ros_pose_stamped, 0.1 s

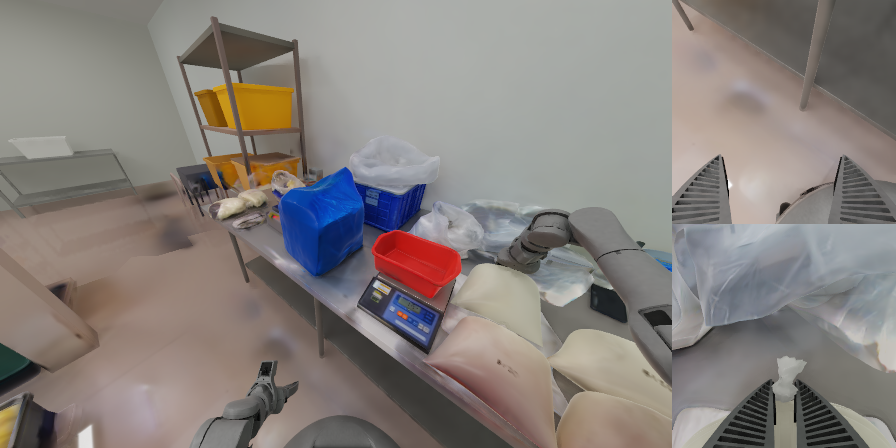R 599 -634 81, 39 -32 -87, -66 -76 -2, 21. L 344 232 -227, 51 1 -86, 0 -100 -1, 119. Base. Camera 50 25 623, 86 1 -51, 1 -100 0
right_pose: {position: {x: 0.5991, y: -0.6339, z: 0.0806}, orientation: {x: 0.904, y: -0.340, z: 0.246, w: 0.084}}
right_gripper: {position: 0.0208}
left_pose: {position: {x: 0.3436, y: 0.2321, z: -0.2265}, orientation: {x: -0.964, y: 0.002, z: -0.264, w: 0.004}}
left_gripper: {position: 0.1191}
base: {forward: 0.0000, left: 0.0000, turn_left: 0.000}

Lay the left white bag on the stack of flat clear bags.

right_pose: {position: {x: 0.5943, y: -0.6346, z: 0.0786}, orientation: {x: 0.904, y: -0.340, z: 0.244, w: 0.087}}
right_gripper: {position: 0.0100}
left_pose: {position: {x: 0.3436, y: 0.2321, z: -0.2263}, orientation: {x: -0.964, y: 0.002, z: -0.264, w: 0.004}}
